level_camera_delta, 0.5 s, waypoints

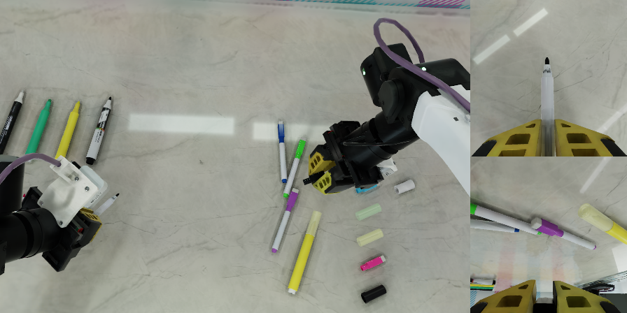R 131 672 215, -54 82 -19, 31 -2 -95, 12. L -215 666 150, 37 86 36, 75 -4 -66, 8. Camera 755, 0 94 35, 100 0 0

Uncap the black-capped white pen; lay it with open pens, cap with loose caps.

R621502475506492486488 L410520501510448500492
